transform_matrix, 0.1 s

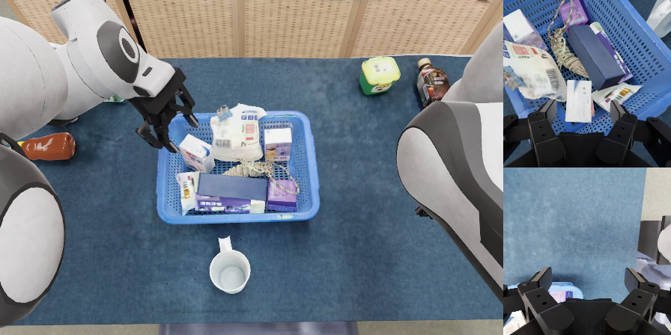R 322 -254 299, -3 -1 -100, -100 1 3, 85. L 511 154 154, -22 -40 -89, -85 52 -2, 64. Camera 100 18 846, 43 -1 -90, -3 -100 0
right matrix: -0.007 -0.999 -0.033 0.322 -1.000 0.007 -0.014 -0.254 0.014 0.033 -0.999 0.299; gripper: 0.085
left matrix: -0.473 -0.852 -0.224 0.511 -0.753 0.523 -0.398 0.154 0.457 -0.020 -0.889 0.154; gripper: 0.064

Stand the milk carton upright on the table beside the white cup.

left matrix: -0.473 -0.852 -0.224 0.521 -0.772 0.523 -0.361 0.157 0.425 0.002 -0.905 0.147
